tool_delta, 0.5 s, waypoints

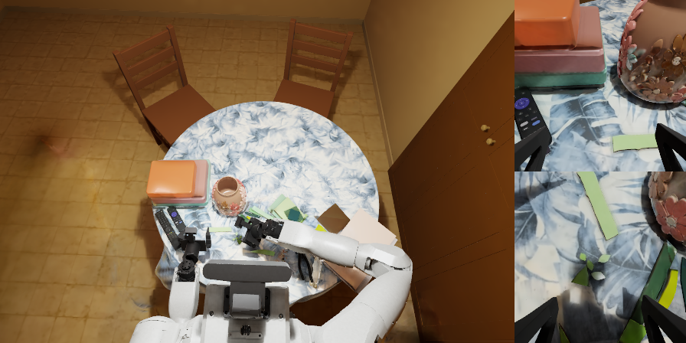R -36 1315 419, -52 83 19, 34 -1 94, 69. L -246 1275 422, 4 40 92, 100 -1 -4, 89. Camera 1401, 1 87 49, 100 -1 0

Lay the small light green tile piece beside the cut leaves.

R500496502502500500501 L498501500
